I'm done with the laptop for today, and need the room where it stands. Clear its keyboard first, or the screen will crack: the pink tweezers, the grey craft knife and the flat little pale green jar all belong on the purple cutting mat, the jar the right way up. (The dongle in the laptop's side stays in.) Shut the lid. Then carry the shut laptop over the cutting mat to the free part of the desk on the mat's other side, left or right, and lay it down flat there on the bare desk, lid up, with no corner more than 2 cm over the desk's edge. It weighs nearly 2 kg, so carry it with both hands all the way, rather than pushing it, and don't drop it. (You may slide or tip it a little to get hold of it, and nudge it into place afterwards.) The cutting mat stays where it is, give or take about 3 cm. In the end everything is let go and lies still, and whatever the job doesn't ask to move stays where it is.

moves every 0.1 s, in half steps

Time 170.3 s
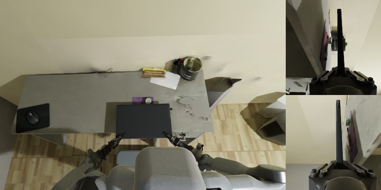C566 R530792317419500559500600501015e643720246 L471792316572500570500400500014e377736209

R538504501 L538502499500502500490
R532504502 L532500500
R532502502498504500490 L532500500
R536502501 L536498499
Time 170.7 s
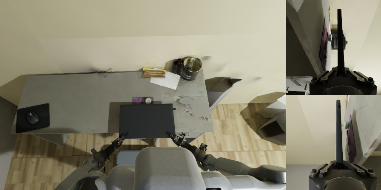C566 R535792317419500559500600501015e643717245 L477792316572500569499400501014e379739208

R538504501 L538500499
R538504501 L538500497502502502490
R538504501 L538500497
R540504501 L540500499
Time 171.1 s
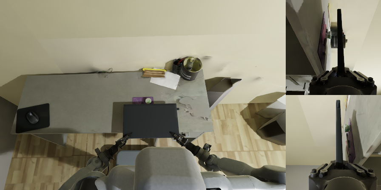C566 R541792317419499559500600501015e644714245 L483792317572500569499400500014e382743208

R536504501 L536500497
R534504502 L534498498
R536504501 L536500499
R540504501 L538500499500504502490e523526490
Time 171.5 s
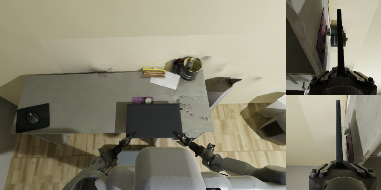C566 R546792317419500559500600501015e644712244 L488793317572500569499400500014e385747207

R540504499 L538498499e525526490
R538502499 L538498497
R538502501 L538498497
R536502501498504500490 L534498498
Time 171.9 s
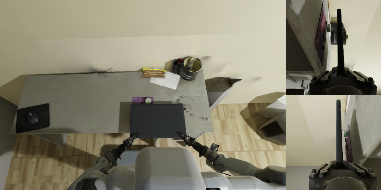C566 R552792317420500559500600501015e644710244 L494793317573500568499400500014e389752206

R536502501 L536498497
R538502503 L538498499
R540502503 L540498499
R540502503 L540498499
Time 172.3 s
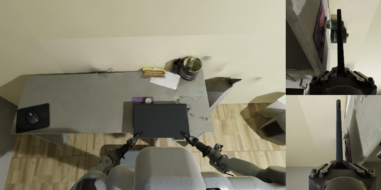C566 R557792317420500560501600501015e645708243 L499793318573500568500400500014e392755206

R540502503 L540498497
R540502501 L540498497
R534500502 L534496498
R534500502 L534496498
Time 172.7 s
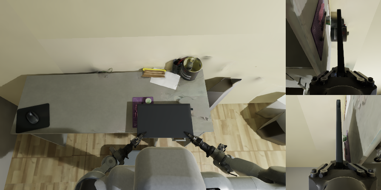C566 R562793317420500560501600501015e645707243 L504793318573500568499400501014e395758206

R538500503498504502490 L538496499
R540502503 L540496499502504502490
R540500503 L540496499
R540500501 L540498497e530522496
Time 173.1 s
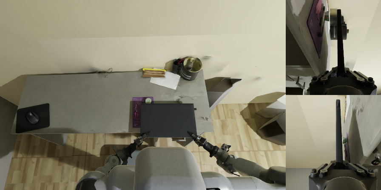C566 R568793317420499560500600501015e645706243 L510792318574500568500400500014e398762207

R542502501 L542498495e531522492
R536502501 L534500496
R534502502 L534498496
R538500501 L538498497
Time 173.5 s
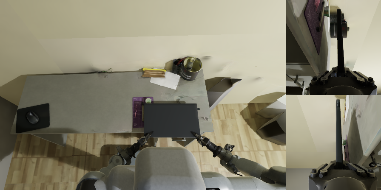C566 R574793317420499560500600501015e645706243 L516793319574500568500400500014e403765206

R542500503 L542498497
R542500501498504500490 L542498497
R540500501 L540496497
R540500503 L540496497
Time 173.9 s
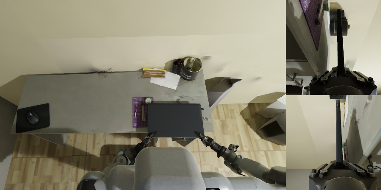C566 R580793317421500561500600500015e645705243 L522793319574500567500400500014e408769207

R536500503 L536496497
R536500503 L536498497500502500490
R538502503 L538498497
R540502503 L540498497
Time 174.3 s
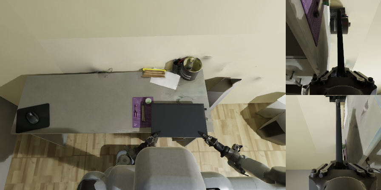C566 R586793317421500561500600500015e645705243 L528793319574500567499400501014e411771208

R540502503 L540498497
R540502503 L540498497502504502490
R540502501498504500490 L540496497
R532500502 L532496496e528512496
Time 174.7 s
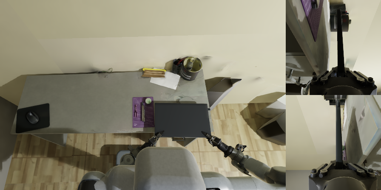C566 R591793317421500561500600500015e645706243 L533793320575500567499400500014e415774209

R530510502 L530506496e530510494
R528518504 L528514496
R528522504 L528518496
R528518502 L528516496
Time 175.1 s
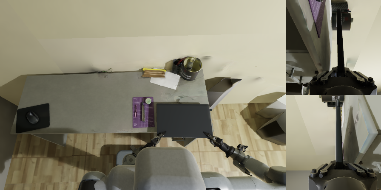C566 R595797317421500561500600500015e644709243 L537797320575500567499400501014e420776209

R526516502 L526512496
R520518503 L520514495
R514516503 L514512495
R512514503 L512510495
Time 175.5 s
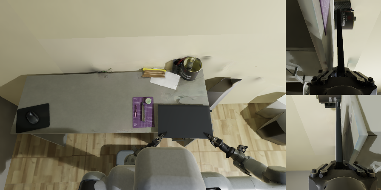C566 R596801317421501561501600499015e644713244 L538801320575500566500400501014e421777210

R514510505 L512508497
R514508505 L514506497
R514508503 L514504497
R514506503 L512502497
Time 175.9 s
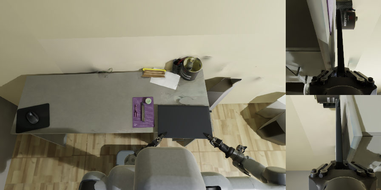C566 R596804317421501561501600499015e644716243 L538804320575500566500400501014e422777210

R512504503 L512502495
R512504503 L512502495
R512504505 L512502497
R512504505 L512500497
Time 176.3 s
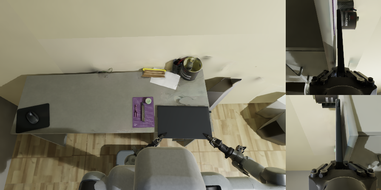C566 R596806317421501561501600499015e643718243 L538806320575501566500400501014e422777210

R512502505 L512500497
R514502505 L512500497
R514504505 L514500497
R512504505 L512502497
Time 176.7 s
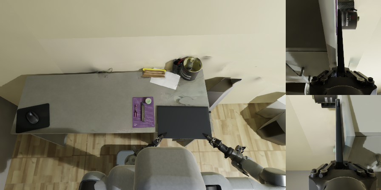C566 R596807317421501561501600500014e643720242 L538807320575500566500400501014e423778211

R512506503 L512504495
R512506503 L512504495
R512504503 L512502495
R512502503 L512500495
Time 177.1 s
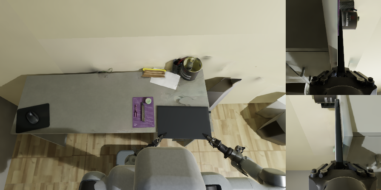C566 R596808317421500561500600500014e642722242 L538808320575500567499400500014e423778211

R514500503 L512500495
R512500503 L512500495
R512500503 L512500495
R512500503 L510500495
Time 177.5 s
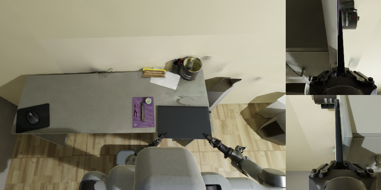C566 R597808318421500562500600500014e642722242 L539808320575500567500400500014e423778211

R508500501 L508500495
R506500500 L506500496
R504498500 L506500496
L504500496
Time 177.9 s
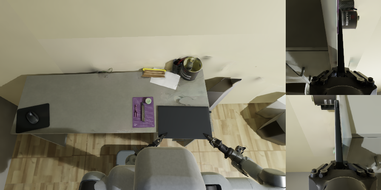C566 R597808318422500562500600499014e642722241 L539808320575500566500400500014e424778211

L502500498
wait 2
R500500500502502500533 L502500496500500500532
R500500500502502500533 L500500496500500500532
R496500496500500500527 L496502496498500500527
R489510487498498498509 L492508497498500502509
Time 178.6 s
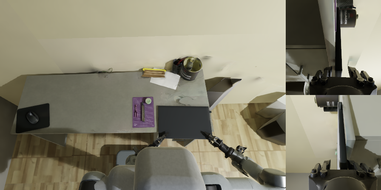C566 R598806319423498563499600501045e643720241 L540806319576499566499400499045e423778211

R493512480489496493500 L491508491495506508500
R496512476479496487500 L491506487489510517500
R504510472469494480500 L491496483485514521500
R505508464464492478500 L492490478484518523500
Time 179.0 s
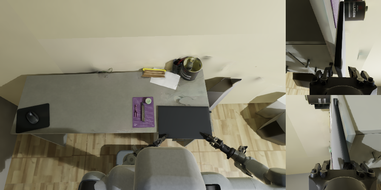C566 R598806316421510561505599490046e644711242 L540808315580512559510401507045e418776211

R507506461464492476500 L490488479484520525500
R509502463464492478500 L491484483484520527500
R507498485479494485500 L492484503491512517500
R504500506493496492500 L496482522
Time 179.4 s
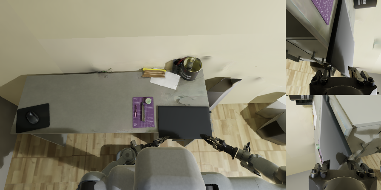C566 R599805310421532553517594470047e645694243 L540805311584530545526405515045e413775216

R499498520 L494496525
R500492530 L492490533
R500490528 L492488531
R500492530 L492490533
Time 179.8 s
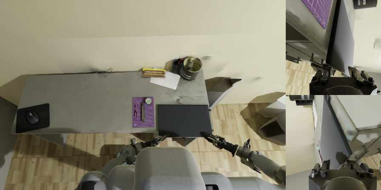C566 R599804313421533552518593469047e645693243 L540804314584531544527405515046e414776218

R500494532 L492490535
R500494532 L493490537
R500496532 L493492537
R500500534 L493496537
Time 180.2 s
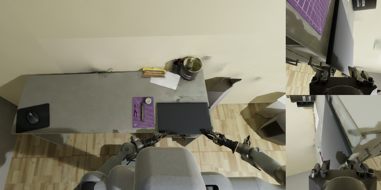C566 R599802319421533551518593469047e645694242 L540802318584531544528405515046e415778221

R501500536 L493494537
R501502536 L493496537
R501502536 L493498539
R500502534 L493496537
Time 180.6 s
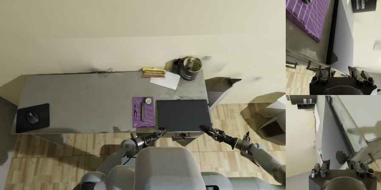C566 R600802323421533551519593469048e645696242 L540802322584531544528405515046e416779224

R500504526 L492498531
R499506520 L492500525e491498519
R499508508 L493504515e487496513
R498512500 L492506505
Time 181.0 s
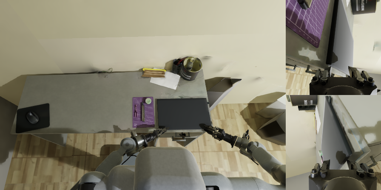C566 R600802326421533552518593469048e645698242 L540802325584531545527405515046e416779227

R499512486 L493506490
R498512474 L493506480
R498512468 L494508474
R499516464 L494504474
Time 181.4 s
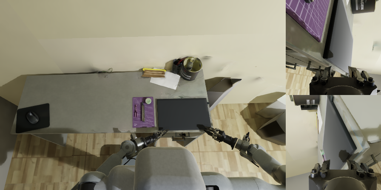C566 R599801324421530553517594471047e645697242 L539802322584530546527405514046e414778225

R499516460496500496500 L494504474
R499514462496500496500 L496502476
R499514464496500496500 L494502478
R500516472496500496500 L495502484
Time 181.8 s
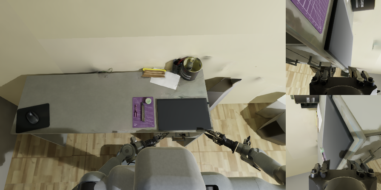C566 R599801318421531553517594471047e645693243 L539802316584531545527405514046e413776221

R500508476496498496500 L495494488
R498496476 L495486488
R500492474e495466514 L495480486
R500492474496500496500e495464516 L493480488
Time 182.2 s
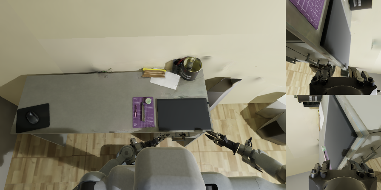C566 R599797316421530553517594472047e644688244 L539798313584530545527405514046e412775219

R500494472494500496500 L493480488
R500492472494498496500 L493480488
R502498478496498496500 L493488492
R503510486 L494498498
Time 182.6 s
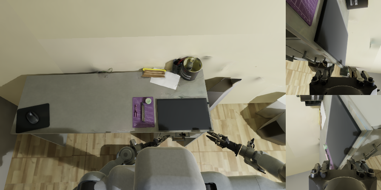C566 R599792314421531553517594471047e643683245 L539793311584530545527405514046e411774217

R499518488 L494506502
R499518488 L494508504
R499518488 L494508504
R499518488 L494508504
R499512492 L494508504
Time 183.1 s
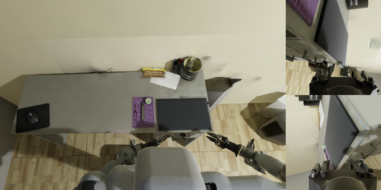C566 R599794313421532553518594470047e643683245 L539793311584530546527405514046e411774217

R498508496 L494506502
R498506496 L496504502
L498504502
hold
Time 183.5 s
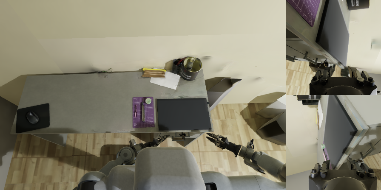C566 R599795312421533552518593469047e643683245 L539794311583531546527405515046e410774217

hold
hold
hold
hold
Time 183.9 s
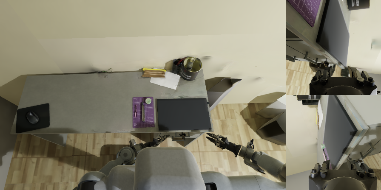C566 R599795312421533552518593469047e643683245 L539794311583531546527405515046e410774217

hold
hold
hold
hold
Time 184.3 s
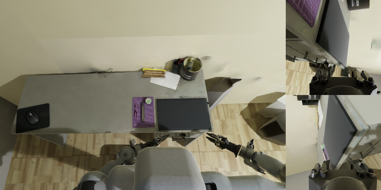C566 R599795312421533552518593469047e643683245 L539794311583531546527405515046e410774217

hold
hold
hold
hold
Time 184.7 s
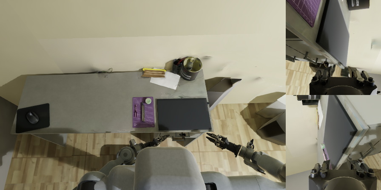C566 R599795312421533552518593469047e643683245 L539794311583531546527405515046e410774217

done
